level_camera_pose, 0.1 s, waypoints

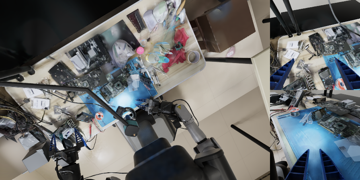R 167 978 -357, -91 41 9, 9 -1 100, 25. L -242 740 -417, -19 59 79, 97 -2 24, 102. Camera 1003, 15 95 -26, 99 -15 0
R542744161409541509509499600025 L440685146481559579597498524102

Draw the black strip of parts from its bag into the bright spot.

R531746155409541512513500599024
